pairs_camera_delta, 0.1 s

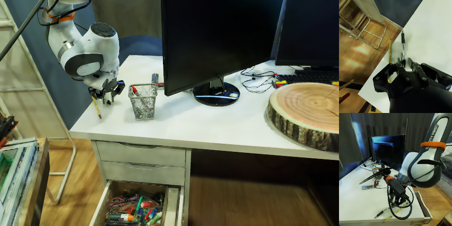R -251 -54 919, -18 54 82, 90 -25 37, 33. Camera 492, -1 -82 -57

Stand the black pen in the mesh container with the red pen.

position x=+0 y=+3 z=+5 rotation rx=+0.9 ry=-1.0 rz=-1.3 grip=-1
